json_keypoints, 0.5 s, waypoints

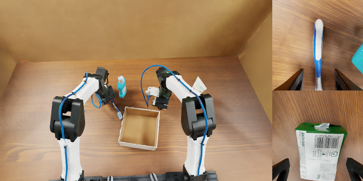R 400 -178 36, -3 -1 -100, 95 -32 -2, 80. L 430 119 24, 3 -24 -97, 42 -88 23, 42. Camera 26 -2 854, 49 -3 -87, -5 -100 1
{"right": {"points": [402.8, -177.5, 156.0, 352.3, -162.5, 37.2, 446.8, -194.2, 34.8]}, "left": {"points": [425.7, 147.6, 140.0, 442.6, 91.3, 30.8, 416.6, 145.7, 16.4]}}

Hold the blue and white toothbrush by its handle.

{"right": {"points": [400.6, -178.9, 141.4, 350.7, -162.3, 22.7, 444.2, -195.4, 20.2]}, "left": {"points": [425.7, 147.6, 140.0, 442.5, 91.5, 30.8, 416.7, 145.5, 16.4]}}
